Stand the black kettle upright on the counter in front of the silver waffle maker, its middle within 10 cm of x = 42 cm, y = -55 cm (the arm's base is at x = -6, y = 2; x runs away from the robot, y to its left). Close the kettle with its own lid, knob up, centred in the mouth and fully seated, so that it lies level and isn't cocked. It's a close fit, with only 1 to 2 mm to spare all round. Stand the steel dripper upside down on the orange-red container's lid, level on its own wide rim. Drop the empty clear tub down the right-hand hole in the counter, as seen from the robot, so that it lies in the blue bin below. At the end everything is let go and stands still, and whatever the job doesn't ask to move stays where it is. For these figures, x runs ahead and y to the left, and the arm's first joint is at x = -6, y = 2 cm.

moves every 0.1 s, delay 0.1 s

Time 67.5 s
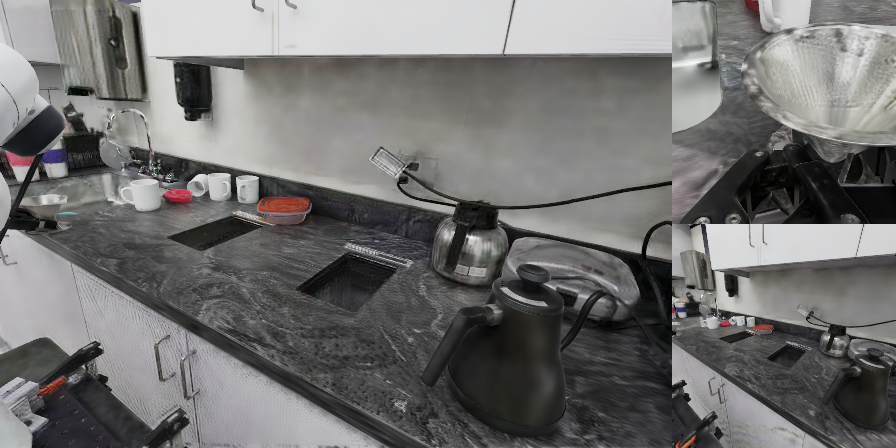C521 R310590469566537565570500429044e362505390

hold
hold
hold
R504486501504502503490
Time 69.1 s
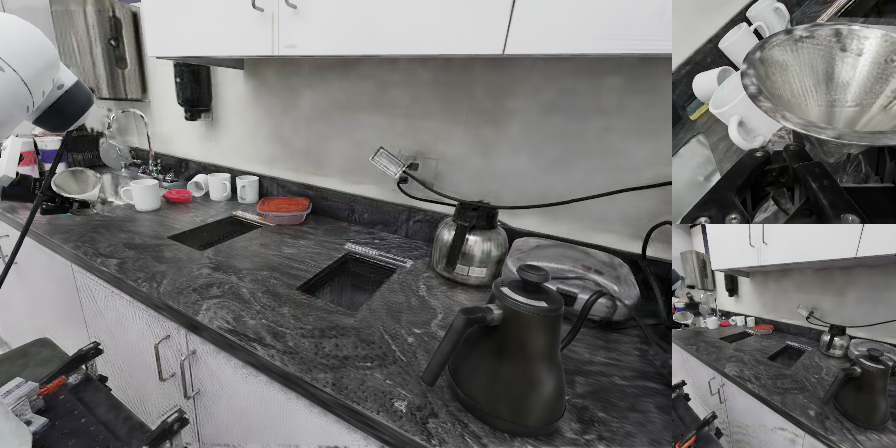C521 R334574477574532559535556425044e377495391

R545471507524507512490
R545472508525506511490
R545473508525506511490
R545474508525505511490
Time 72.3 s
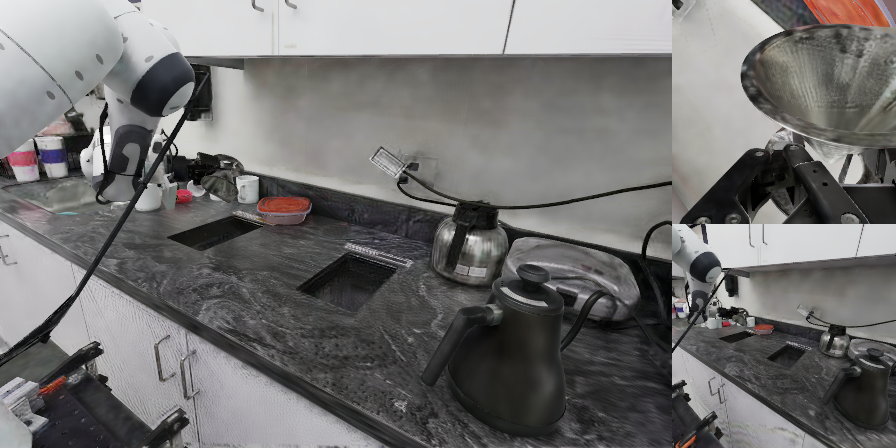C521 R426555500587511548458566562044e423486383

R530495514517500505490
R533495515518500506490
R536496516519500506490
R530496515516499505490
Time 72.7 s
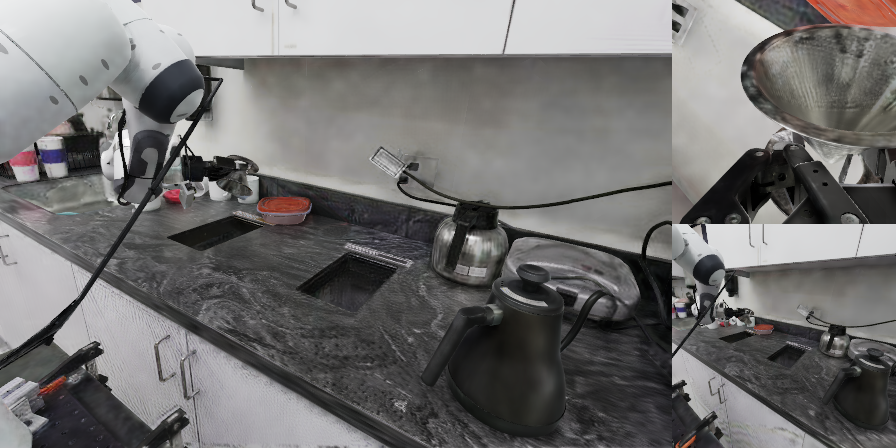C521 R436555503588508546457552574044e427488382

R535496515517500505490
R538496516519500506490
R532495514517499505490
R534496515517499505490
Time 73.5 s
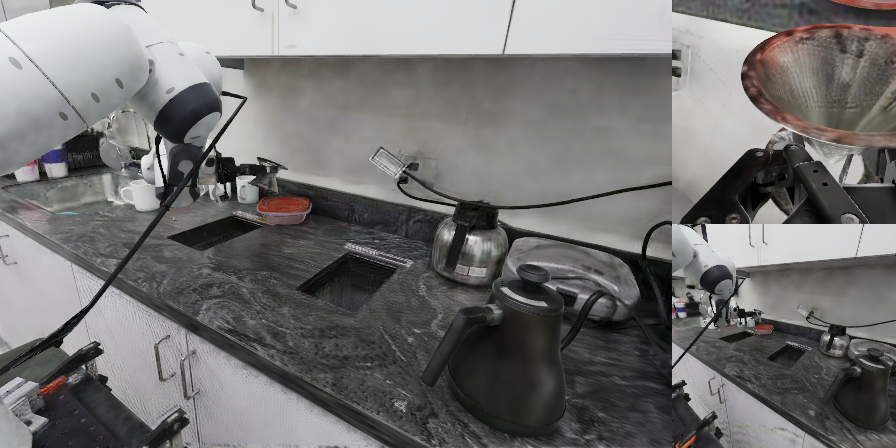C521 R457554509590504543457518588044e434495381

R515496510509498502490e502503500
R515495509509498501490e501501500
R514494509508498501490
R512493508507498500490
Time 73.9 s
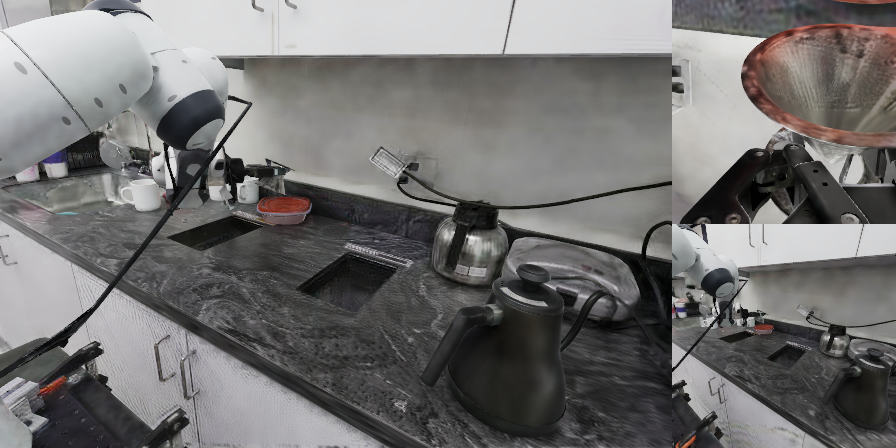C521 R462555511590504543457509590044e435497381

R508493508506498500490
R507493508506498499490
R507494508505498499490
R507495508505498499490e497499501
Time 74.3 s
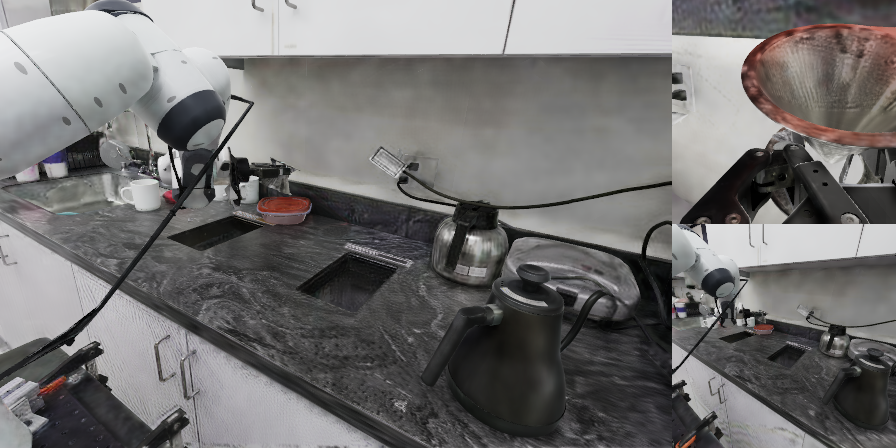C521 R466554511591503542458503591044e435497381

R505496507504498499490e497499501
R502495506503498498490
R499494504501498498490
R498494503
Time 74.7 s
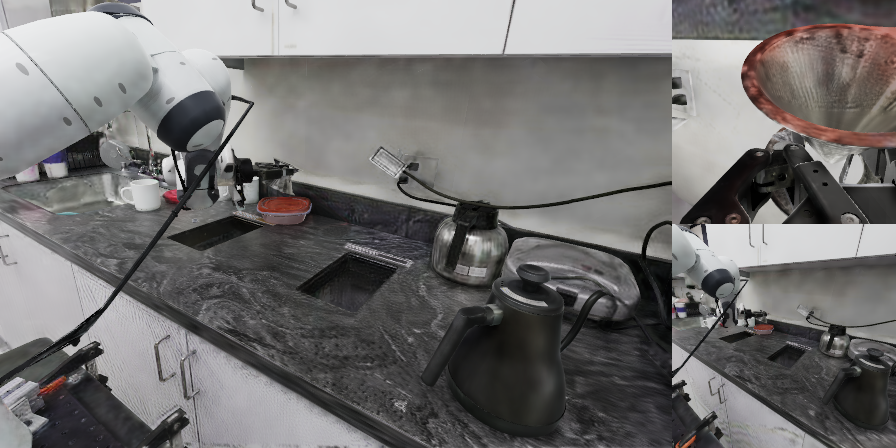C521 R468555512591502542458500591044e435498382

R499495503
R499495502
R500495502
R499495502
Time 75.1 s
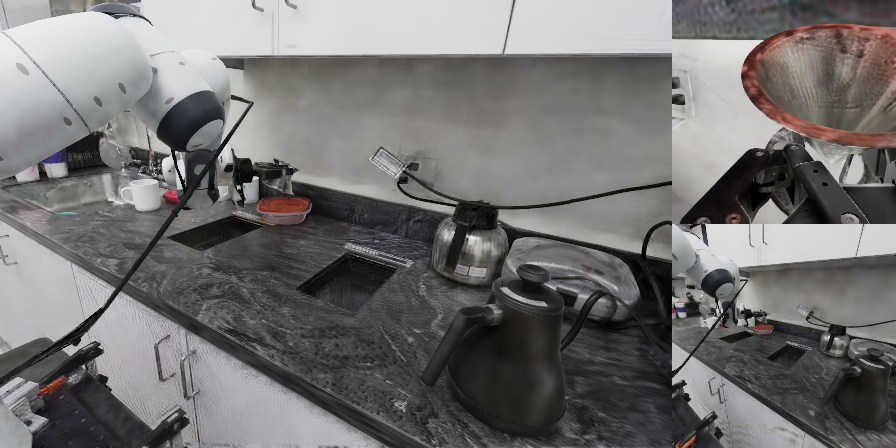C521 R467555513591502542458500591044e434498382

R499495501
R499495501
R499496500
R499498499
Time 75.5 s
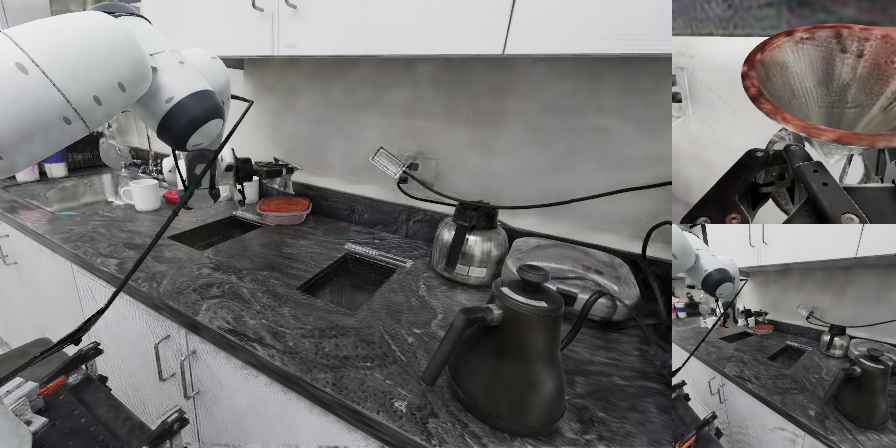C521 R468554513590501543457500590044e434497382

hold
hold
hold
hold
hold
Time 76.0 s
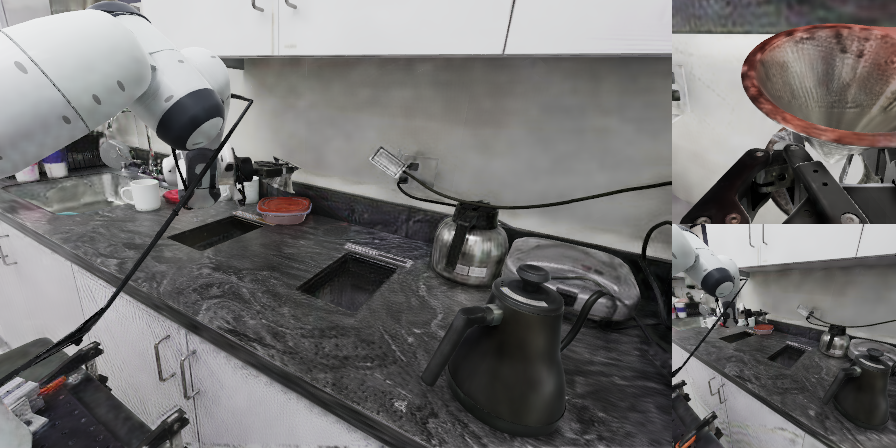C521 R467553513590501543457500590044e434497382

hold
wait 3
R504507501
R507514502
R509520504
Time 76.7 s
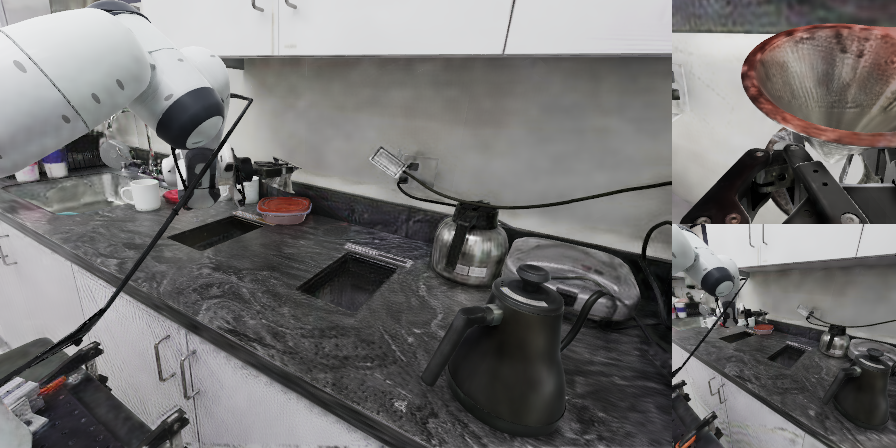C521 R467554513590500544456501590044e434497382

R509525506
R505527507
R503526507e494516510
R497523506502501502490e491513510
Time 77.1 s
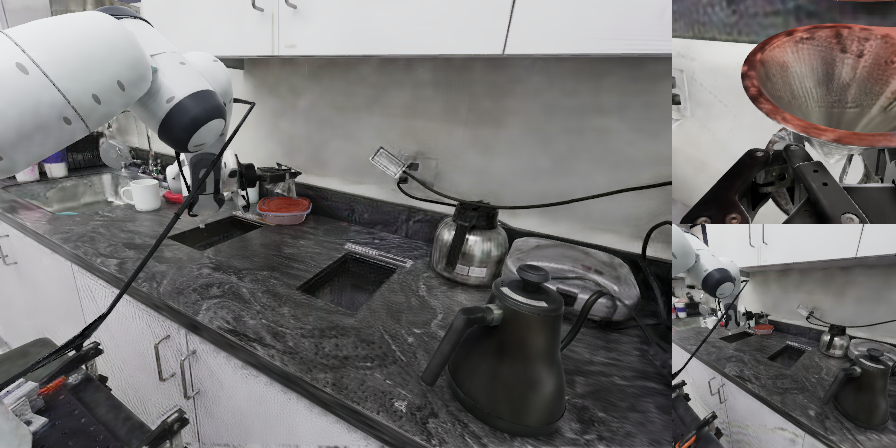C521 R470558512590500544456503590044e435498382

R493519505502501502490
R489517503502501503490
R488516501502502503490
R489517499502502503490
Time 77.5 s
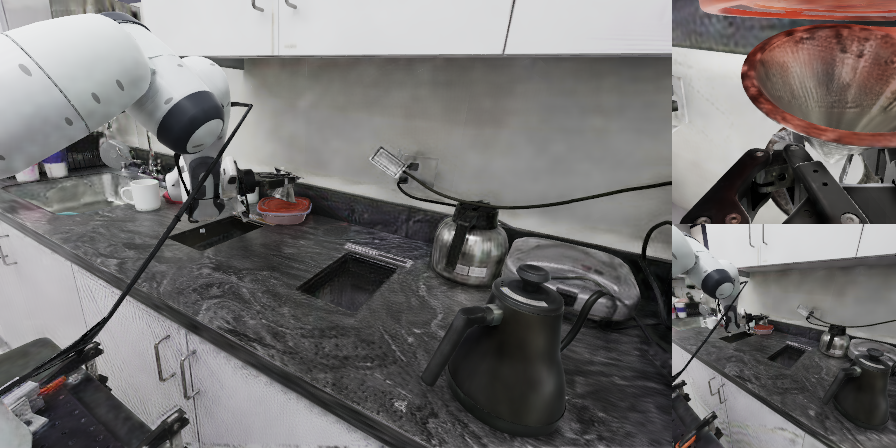C521 R468561513589499546454503589044e433499383

R489518496501503503490
R492516495501503503490
R494515496501503503490
R496514496501503503490
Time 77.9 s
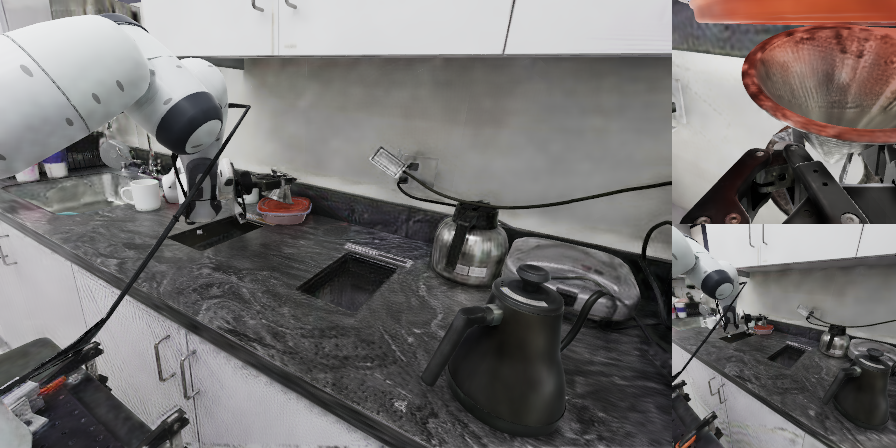C521 R466562513589498546454502589044e433500384

R497514496501503503490
R497514496501503503520
R497514497501503503520
R497514497501503503520
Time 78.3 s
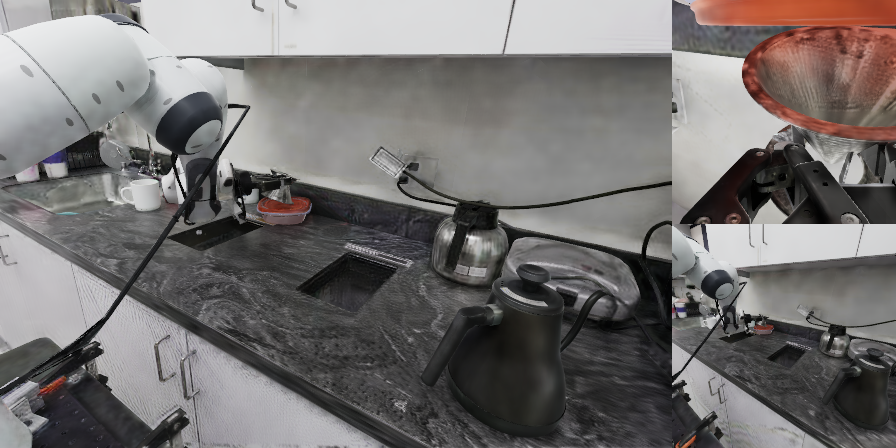C521 R466563513589498546454502589047e432500384

R498511498500503503514
R500503500500502502505
R502498502
R503496503
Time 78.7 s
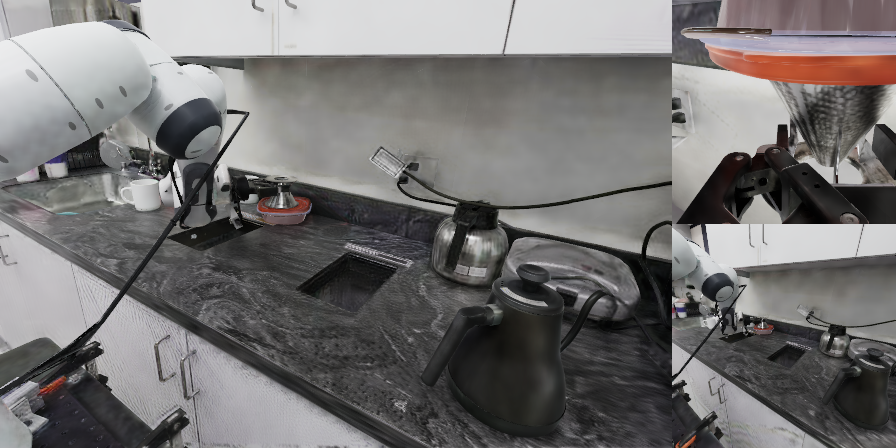C521 R464567511590500544456501590064e432501385

R502497502
hold
hold
R499501501
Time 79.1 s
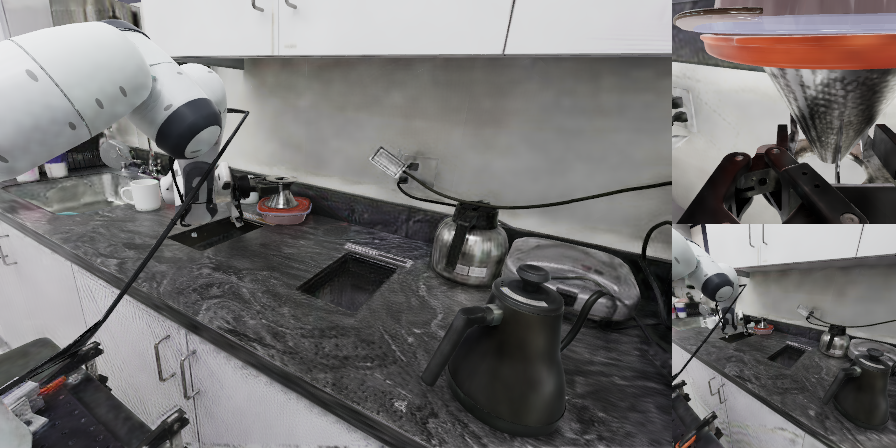C521 R465566512590500543457500590064e432501385

hold
R487502495499500500524
R473503488499500500524
R471502486499500499522
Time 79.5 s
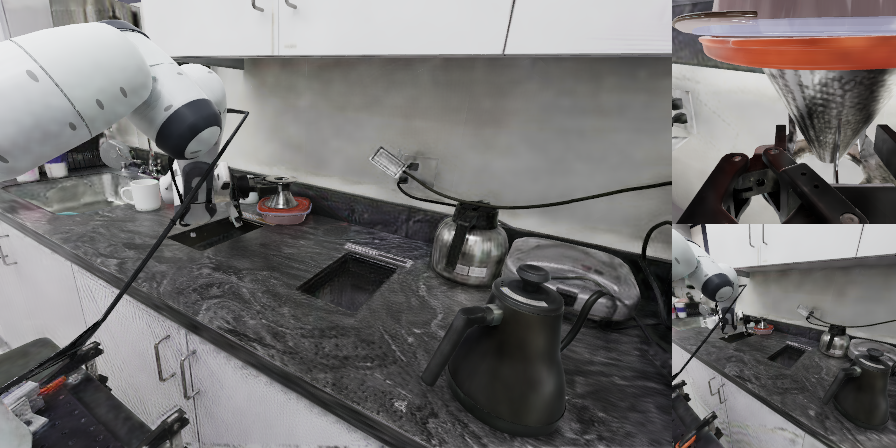C521 R464566512590501543457499590071e432501385

R463497480500500499513
R461492477
R460487474
R469486477
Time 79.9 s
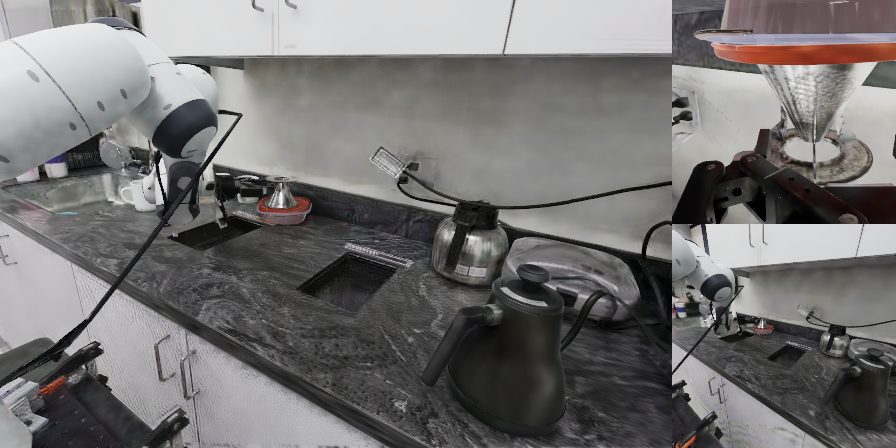C521 R453567509590503543457500590088e430501386

R470466476501499497500
R470447475501499497500
R478451479501499497500
R487463483501498497500
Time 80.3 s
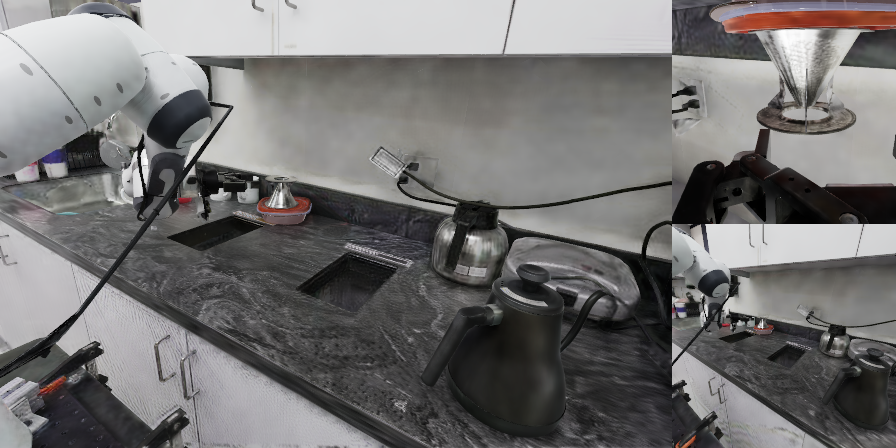C521 R443561505591503542458499591088e428497385

R498479486500498496500
R504491487499499497500
R506495488499499497500
R504495490
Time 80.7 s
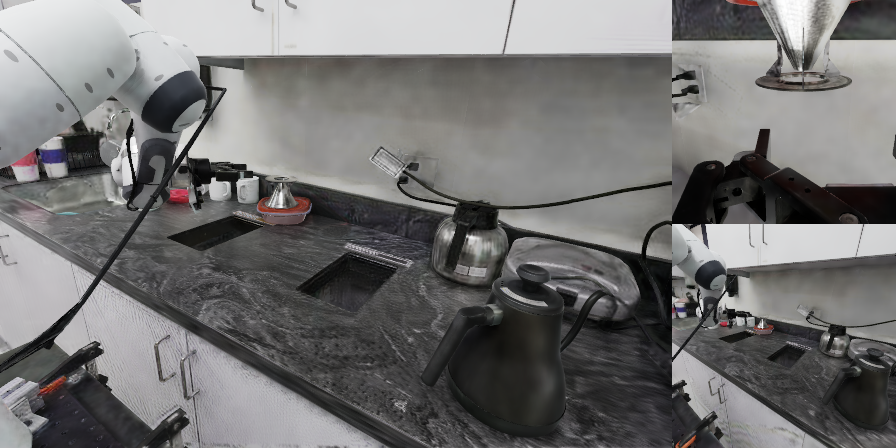C521 R440555503590502543457499590088e427491384

R502493492
R500492495
R499494498
R499496499
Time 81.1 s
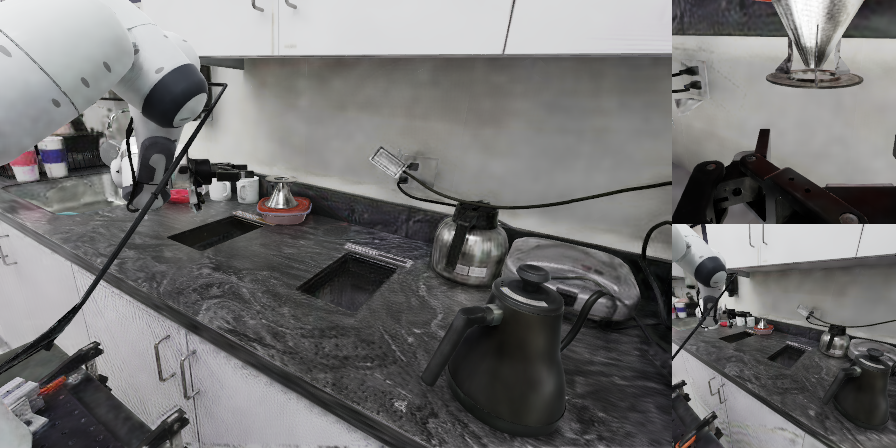C521 R441554501590501543457501590088e428490382

hold
hold
R501503501
R500502502
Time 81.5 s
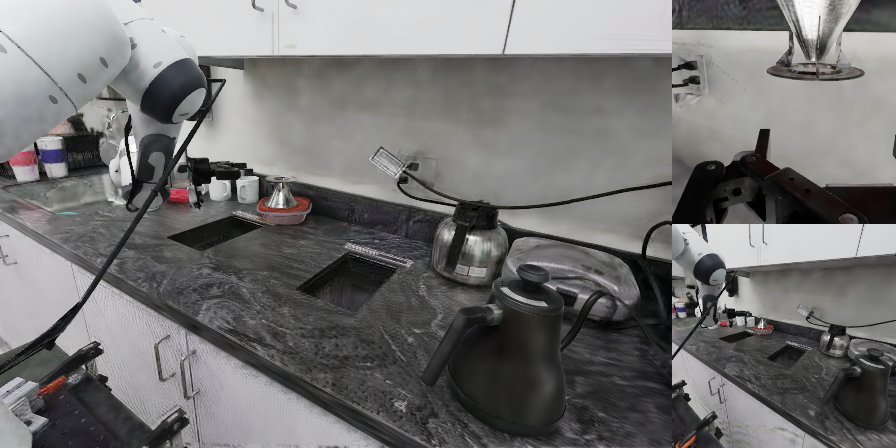C521 R441553500590500544456501590088e427488382

R499502502
R499501502
R499501502
R499501502
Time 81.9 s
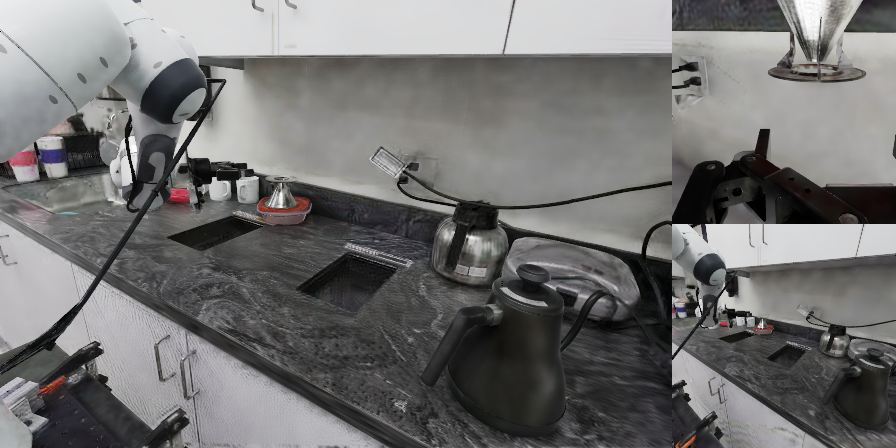C521 R442553500590500544456500590088e427488382

R499501502
R499501502
R500501502
R500501502
R501501502
R501501502
R501501501
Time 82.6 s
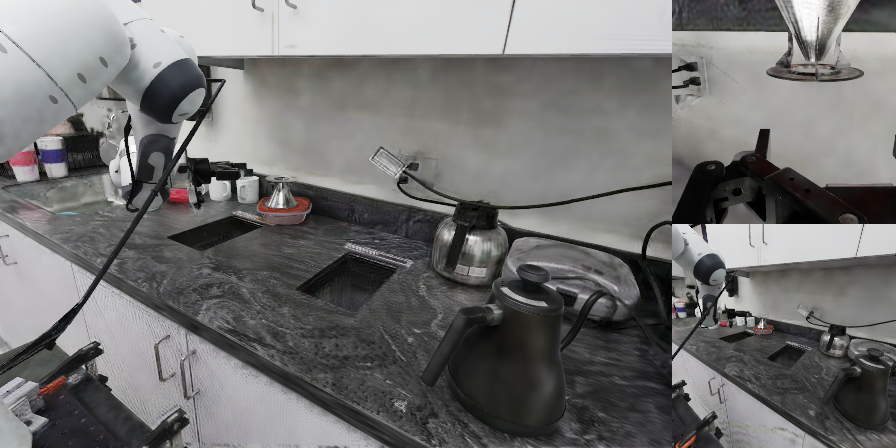C521 R441553501590500544456500590088e427488382

R500502501
R500502501
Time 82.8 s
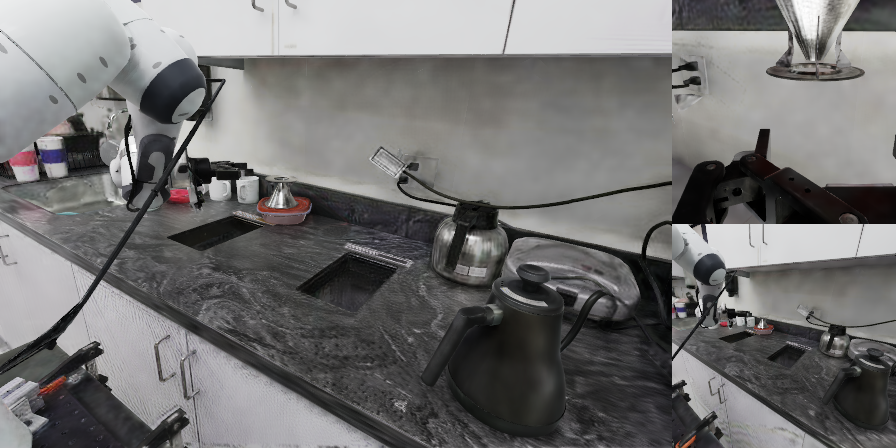C521 R441553501590500544456500590088e427488382

done
